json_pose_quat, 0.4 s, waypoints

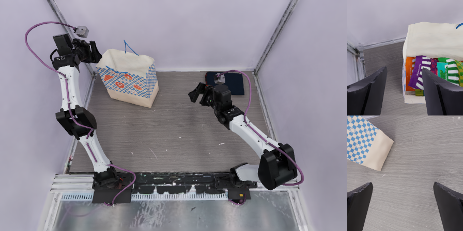R 378 -126 232, 86 37 -35, 17 -85 -49, 88. L 572 400 330, 89 -22 -41, -24 -97 0, 51. Camera -165 -12 972, 50 1 -87, 0 -100 -2
{"right": {"position": [0.378, -0.126, 0.232], "rotation": [0.264, -0.821, 0.057, -0.504], "gripper": 0.088}, "left": {"position": [0.572, 0.400, 0.330], "rotation": [0.066, 0.834, -0.098, 0.539], "gripper": 0.051}}

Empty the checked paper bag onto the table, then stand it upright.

{"left": {"position": [0.591, 0.397, 0.276], "rotation": [0.057, 0.864, -0.094, 0.491], "gripper": 0.050}}
